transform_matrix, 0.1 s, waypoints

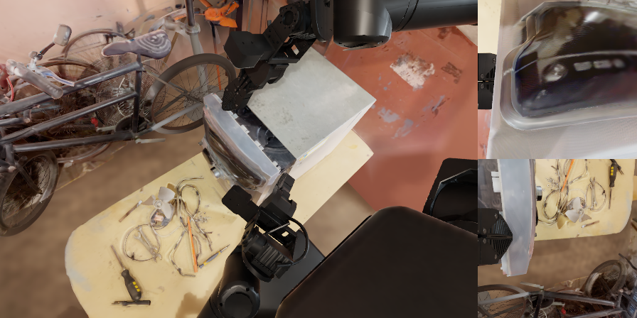R 473 -153 343, 27 42 -86, 96 -14 23, 0. L 263 -183 209, 36 -72 -60, -2 -65 76, 0. Camera 172 54 816, 33 -26 -91, -62 -78 0
right matrix: 0.024 0.962 0.271 0.473 0.895 -0.142 0.424 -0.153 0.446 0.233 -0.864 0.343; gripper: 0.000
left matrix: 0.933 -0.024 0.358 0.263 0.258 -0.649 -0.715 -0.183 0.250 0.760 -0.600 0.209; gripper: 0.000

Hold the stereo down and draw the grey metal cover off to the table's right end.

right matrix: 0.028 0.967 0.255 0.471 0.898 -0.136 0.418 -0.153 0.439 0.217 -0.872 0.341
left matrix: 0.937 -0.029 0.348 0.258 0.249 -0.645 -0.722 -0.213 0.246 0.763 -0.598 0.208
